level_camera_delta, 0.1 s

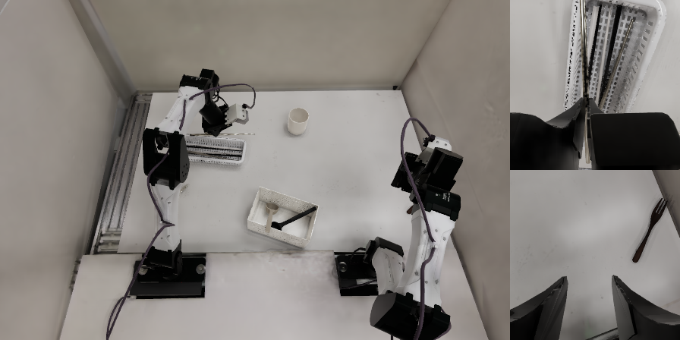R 432 739 385, 26 67 69, 93 0 -36, 44. L -135 833 618, 33 94 9, 6 7 -100, 6. Camera 951, 0 87 49, 100 0 0

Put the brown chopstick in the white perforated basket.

R500500500500500500501 L453534499499515493494
